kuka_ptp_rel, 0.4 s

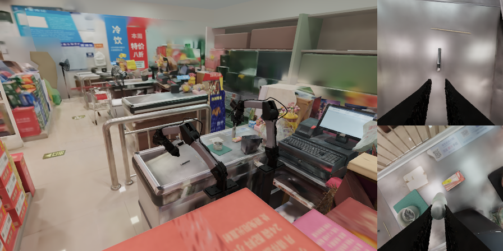R joints 1 102 92 -57 10 30, 424 -250 201, 39 -17 -90, -51 -86 -6, 22. L joints 23 141 122 -85 33 114, 423 313 74, 1 -58 -81, -100 -4 2, 28. Camera -743 891 836, 80 -47 -37, -50 -87 0

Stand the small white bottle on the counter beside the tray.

R: PTP_REL {A1 1.40, A2 1.99, A3 -2.08, A4 3.65, A5 0.06, A6 -0.03}
R: GRIP(6.8)
L: GRIP(28.6)
